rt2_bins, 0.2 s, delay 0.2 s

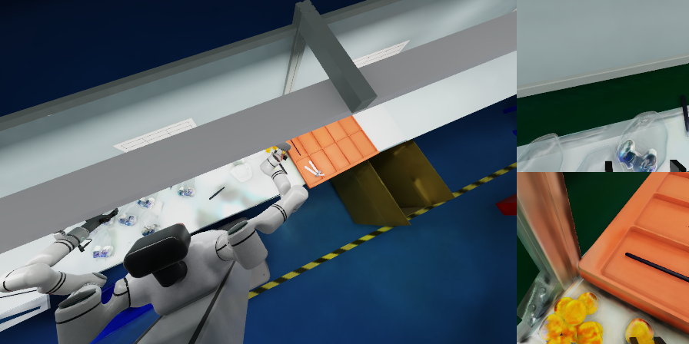R 342 -581 15, 31 -45 -84, -82 -57 0, 21. L 331 334 232, 56 -13 -82, -23 -97 -1, 64. Camera 49 -291 1020, 23 -10 -97, -39 -92 0

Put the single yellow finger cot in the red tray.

0 116 116 160 128 128 127 255 128 128 128 128 128 128 0
